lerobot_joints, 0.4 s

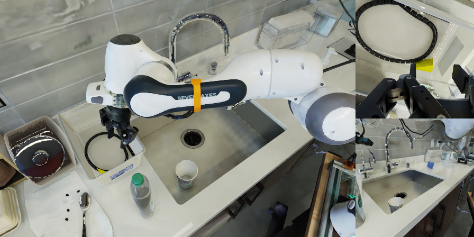R joints -4 57 36 -49 -18 110 -65, 788 244 309, 10 26 -96, -99 10 -7, 54. Camera 412 491 931, 32 -54 -78, -86 -51 0
{"j1.pos": -3.7, "j2.pos": 56.9, "j3.pos": 36.3, "j4.pos": -49.1, "j5.pos": -18.1, "j6.pos": 110.1, "j7.pos": -65.2, "grip.pos": 61}

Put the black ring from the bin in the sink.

{"j1.pos": -2.9, "j2.pos": 57.7, "j3.pos": 36.1, "j4.pos": -46.9, "j5.pos": -17.8, "j6.pos": 108.5, "j7.pos": -67.4, "grip.pos": 61}
